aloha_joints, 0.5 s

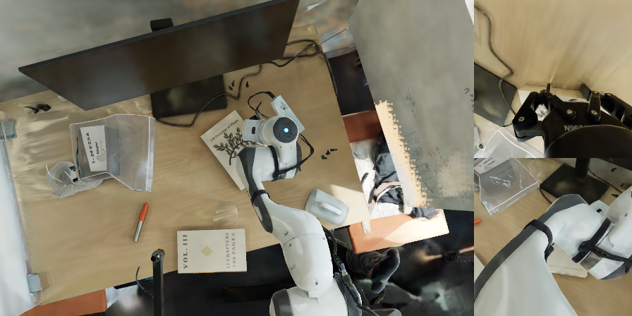R joints 3 80 2 -43 7 131 -124, 807 81 14, 12 14 -98, -84 -51 -18, 76. Camera 617 168 1408, 9 0 -100, -11 -99 -1
[0.046, 1.394, 0.044, -0.746, 0.129, 2.279, -2.168, 0.86]

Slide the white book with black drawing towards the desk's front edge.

[0.140, 1.387, 0.033, -0.736, 0.083, 2.187, -2.195, 0.96]
